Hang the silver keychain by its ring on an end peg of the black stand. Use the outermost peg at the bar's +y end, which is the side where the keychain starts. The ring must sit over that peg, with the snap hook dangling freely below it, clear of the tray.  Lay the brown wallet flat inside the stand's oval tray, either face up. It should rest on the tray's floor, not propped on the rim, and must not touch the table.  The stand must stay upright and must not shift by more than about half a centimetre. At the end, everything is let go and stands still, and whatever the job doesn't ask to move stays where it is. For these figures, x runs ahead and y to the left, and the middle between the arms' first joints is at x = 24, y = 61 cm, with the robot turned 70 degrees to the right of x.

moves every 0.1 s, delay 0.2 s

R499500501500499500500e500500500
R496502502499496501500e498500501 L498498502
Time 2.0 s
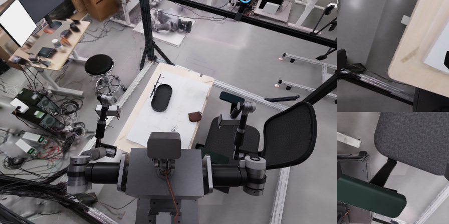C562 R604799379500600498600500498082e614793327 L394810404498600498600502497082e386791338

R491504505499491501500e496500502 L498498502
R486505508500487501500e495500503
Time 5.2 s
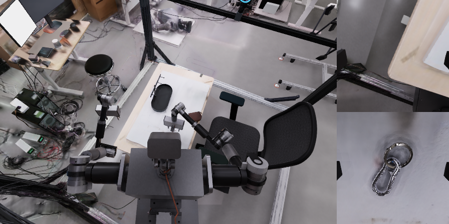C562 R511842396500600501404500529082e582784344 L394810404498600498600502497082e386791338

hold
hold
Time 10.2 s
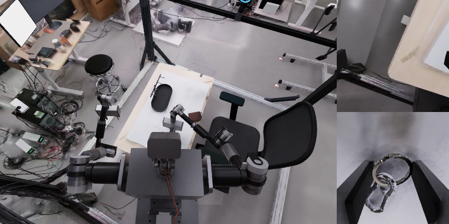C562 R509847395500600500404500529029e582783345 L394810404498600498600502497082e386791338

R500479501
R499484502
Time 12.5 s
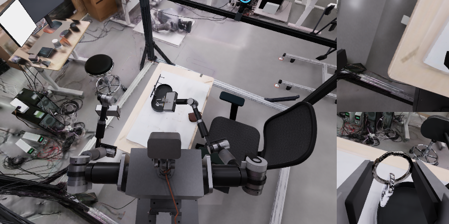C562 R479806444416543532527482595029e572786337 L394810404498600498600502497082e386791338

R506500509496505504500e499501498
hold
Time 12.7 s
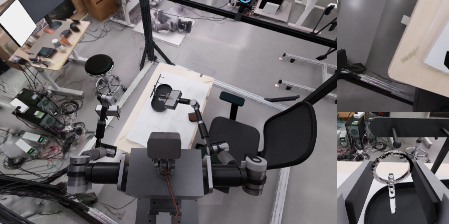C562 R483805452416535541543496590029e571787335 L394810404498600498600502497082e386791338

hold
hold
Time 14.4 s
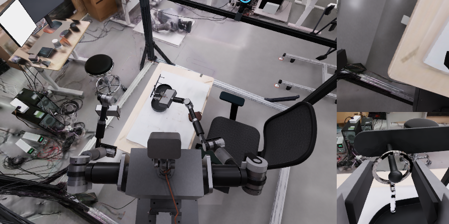C562 R472807457416535542545500589029e564781340 L394810404498600498600502497082e386791338

hold
hold
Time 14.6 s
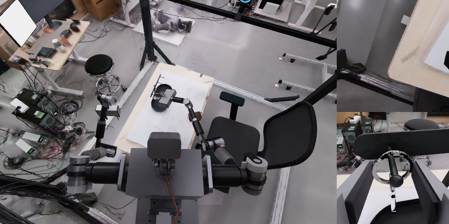C562 R471807457416535542545500589029e563781340 L394810404498600498600502497082e386791338

hold
R501500500500500500515
R500500499500500500515
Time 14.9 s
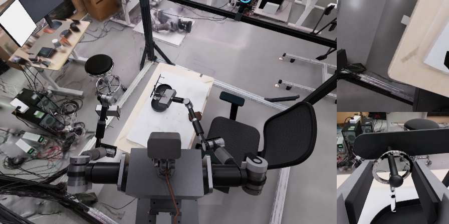C562 R471807457416535542545500589029e563780340 L394810404498600498600502497082e386791338

R500500500500500500505
hold
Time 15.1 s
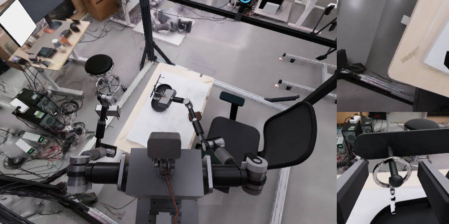C562 R471807457416535542545500589041e563780340 L394810404498600498600502497082e386791338

hold
hold
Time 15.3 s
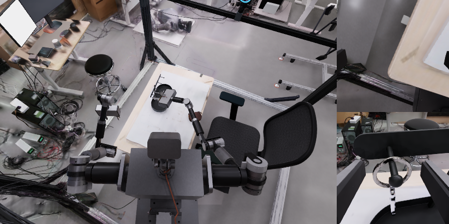C562 R471807457416535542545500589044e563780340 L394810404498600498600502497082e386791338

R504497499500500500512
R508494498500500500512
R514486496501500500522
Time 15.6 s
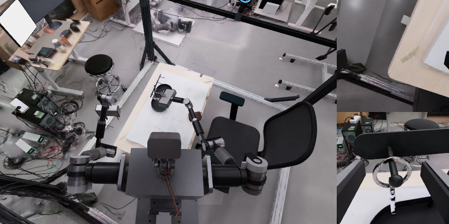C562 R471806457416535542545500589048e564781340 L394810404498600498600502497082e386791338

R519480495500500500519
R521475494500501500513e522511497
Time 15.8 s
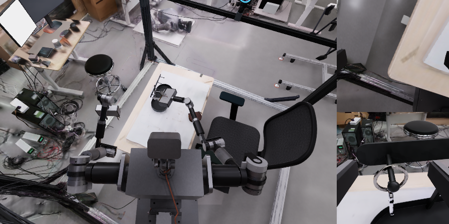C562 R473804456416534543545499589062e565782340 L394810404498600498600502497082e386791338

R523473494500501500508e524510499
R514486496
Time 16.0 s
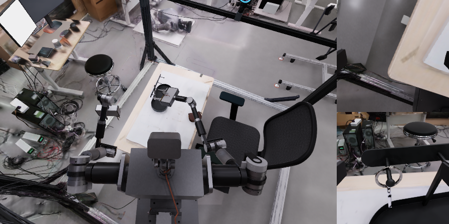C562 R477798455416534543546500589077e568784338 L394810404498600498600502497082e386791338

R504497500
hold
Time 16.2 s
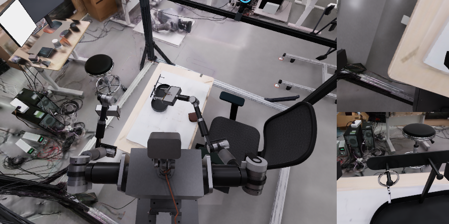C562 R482793454416534543546500589082e572785338 L394810404498600498600502497082e386791338

hold
hold
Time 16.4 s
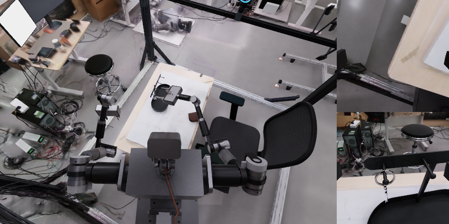C562 R482793454417534544546500589082e573786338 L394810404498600498600502497082e386791338

R503506499501498498500e503499503
R513521496503492491500e513497509
R529540491504486483500e524495516
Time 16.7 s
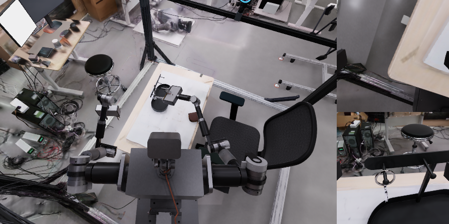C562 R482793454416534543546499589082e573786338 L394810404498600498600502497082e386791338

R550553490505482478500e535492522
R571561488504478474500e544488525
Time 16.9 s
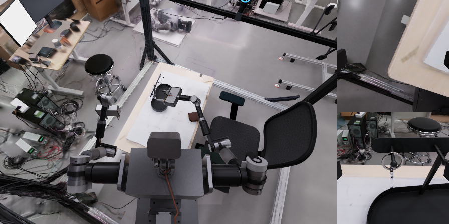C562 R485800451416541536537494593082e576785340 L394810404498600498600502497082e386791338

R592560486501476473500e548482527
R609551485499475475500e551479526
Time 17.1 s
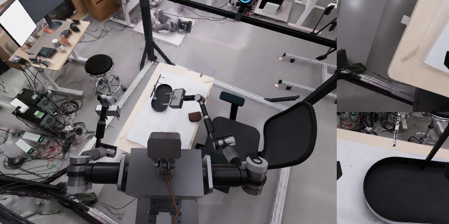C562 R497813448420555525520485597082e584783344 L394810404498600498600502497082e386791338

R617539483496477479500e551477522
R614525482494481483500e547478518
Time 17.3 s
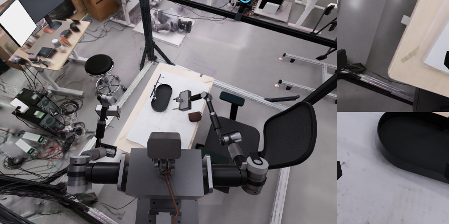C562 R517826443429570510498484599082e594779350 L394810404498600498600502497082e386791338

R601513482494485487500e540480513
R579504485495489491500e531484508
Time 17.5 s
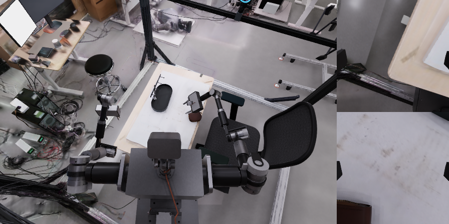C562 R541834438440580495479490597082e605775354 L394810404498600498600502497082e386791338

R548500491496494495500e518489505
R519499498e507495503
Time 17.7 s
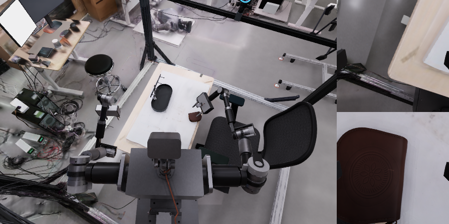C562 R561836433448584486468496595082e612771356 L394810404498600498600502497082e386791338

R503499500
hold
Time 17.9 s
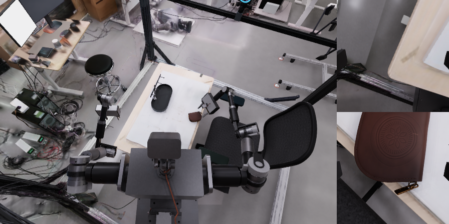C562 R569836431451585482465500594082e616769357 L394810404498600498600502497082e386791338

hold
hold
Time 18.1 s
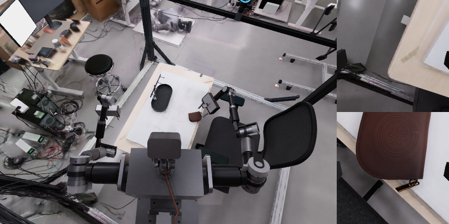C562 R569836431451585482465500594082e616769357 L394810404498600498600502497082e386791338

hold
R501506501
R502512501500499500500
R501514501
R501510501
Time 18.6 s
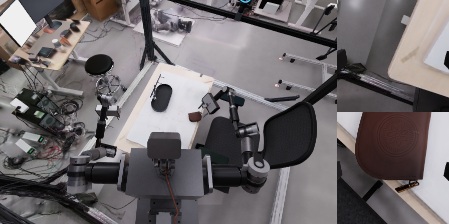C562 R569837431451585481465500594082e616769357 L394810404498600498600502497082e386791338

R500510500
R500513500500499500500
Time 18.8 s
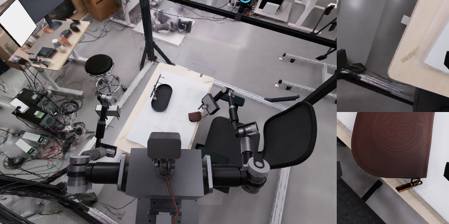C562 R570840431451585481464500593082e615769357 L394810404498600498600502497082e386791338

R500510500
R499510500
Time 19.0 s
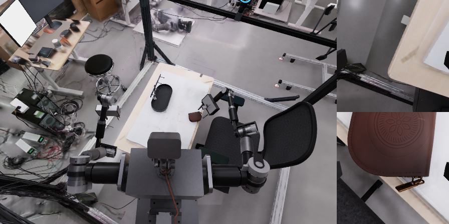C562 R570842431451585481464500593082e614769358 L394810404498600498600502497082e386791338

R499512499
R499509499
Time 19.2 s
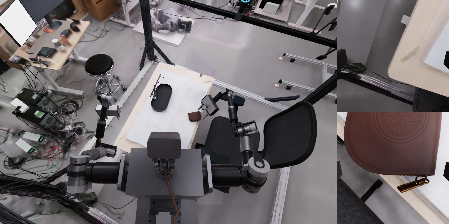C562 R570845432451585480463500593082e613768358 L394810404498600498600502497082e386791338

R496505497
R491503495
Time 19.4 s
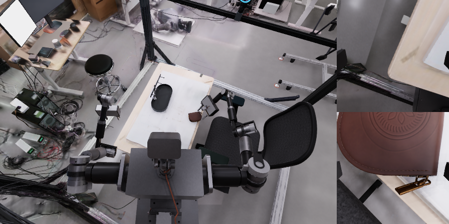C562 R570847432451585481463500593082e612768358 L394810404498600498600502497082e386791338

R491501495
R493501495
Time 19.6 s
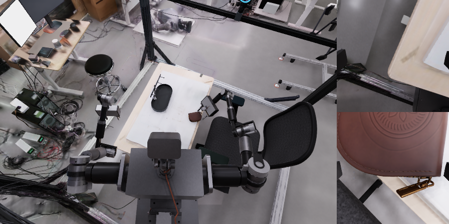C562 R569848431451585481463500593082e612769358 L394810404498600498600502497082e386791338

R494501495
R494500496e495507494
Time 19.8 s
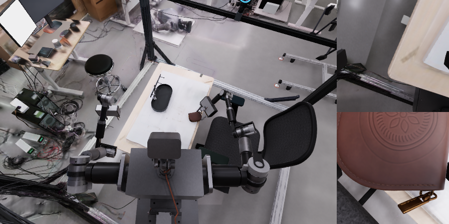C562 R567848430452585481463500593082e612770357 L394810404498600498600502497082e386791338

R497500497e495505496
R497500499
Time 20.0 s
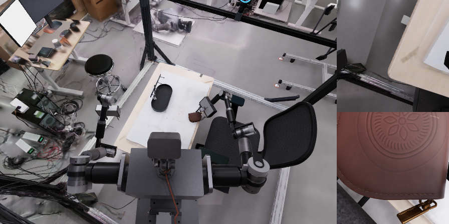C562 R566848429452586481463500593082e611771356 L394810404498600498600502497082e386791338

R499500500500500500495
R500500500500500500495
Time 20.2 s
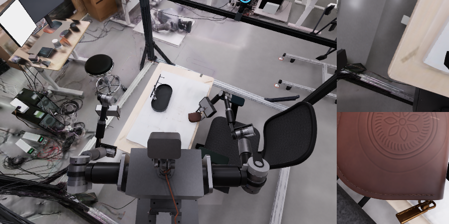C562 R565848429452585481464500593082e610772356 L394810404498600498600502497082e386791338

R500500500500500500495
R500500500500500500506
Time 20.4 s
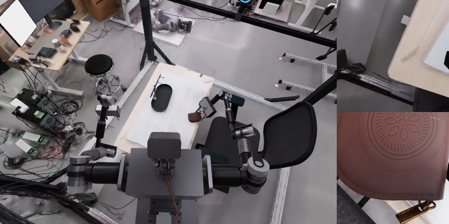C562 R565848429452585481463500593081e610772356 L394810404498600498600502497082e386791338

hold
R499486500
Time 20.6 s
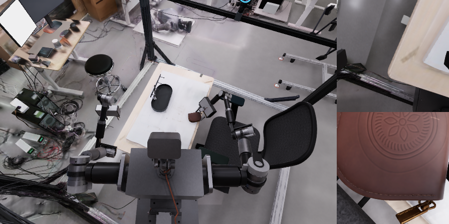C562 R565848429452585481463500593081e610772356 L394810404498600498600502497082e386791338

R499472500
R491465504501507500500
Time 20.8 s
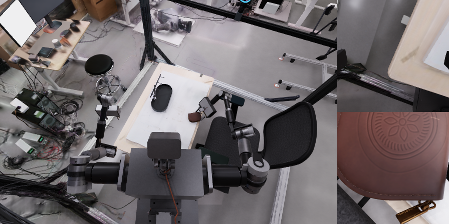C562 R565847429452585480463500593081e610772355 L394810404498600498600502497082e386791338

R483462507501514500500
R478463508501516501500
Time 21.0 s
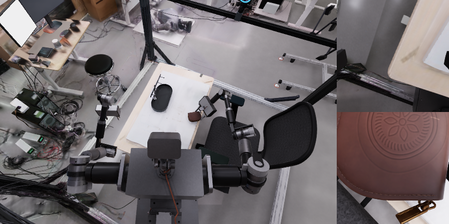C562 R564841429451585482465501594081e612773355 L394810404498600498600502497082e386791338

R476466508500517501500
R475466508500517500500
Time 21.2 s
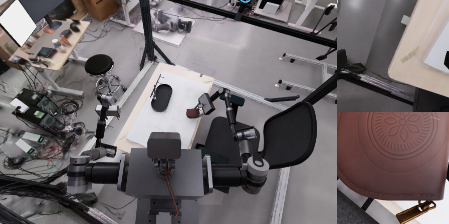C562 R559832431449585488476500597081e613774353 L394810404498600498600502497082e386791338

R475466508501516500500
R480473506501512500500
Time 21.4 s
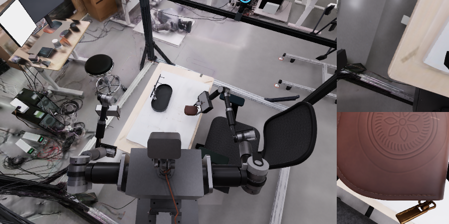C562 R555825433448585494490500599081e612776351 L394810404498600498600502497082e386791338

R486481504500509500500
R493490502500505500500
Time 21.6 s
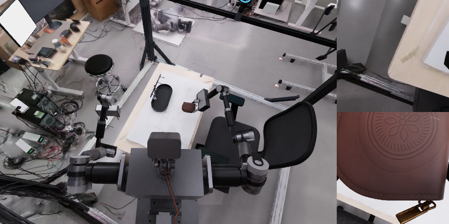C562 R550818434448585501501500600081e611777351 L394810404498600498600502497082e386791338

R497497500
hold
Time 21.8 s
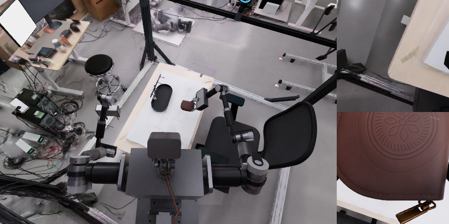C562 R548815435448585504507500600081e610777351 L394810404498600498600502497082e386791338

hold
hold
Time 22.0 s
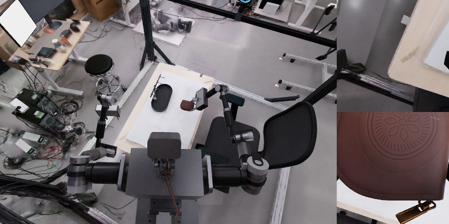C562 R547815435448585504507500600081e610777351 L394810404498600498600502497082e386791338

R496502504500502500500e496500500
R484508515499508500500e485500503
R467514526498516500500e470498505
R452520532498521499500e456497505
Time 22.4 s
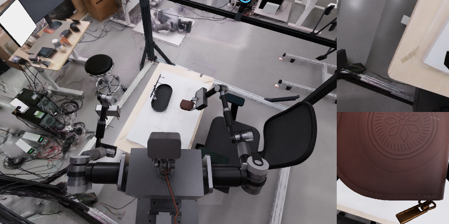C562 R546815437448585506511499599081e608777351 L394810404498600498600502497082e386791338

R440524533498523499500e446495504
R431525529499523500500e440492502
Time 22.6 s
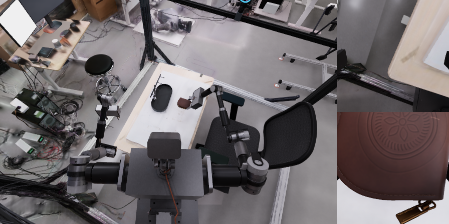C562 R539820444450586512525501597081e601777352 L394810404498600498600502497082e386791338

R426524521500522500500e439490499
R424521511500519500500e440487496
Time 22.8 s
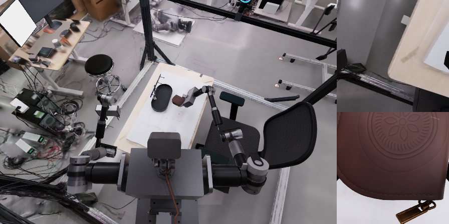C562 R526825452454586521543501590081e589776353 L394810404498600498600502497082e386791338

R427517503501516500500e444486493
R434511496502512501500e453488491
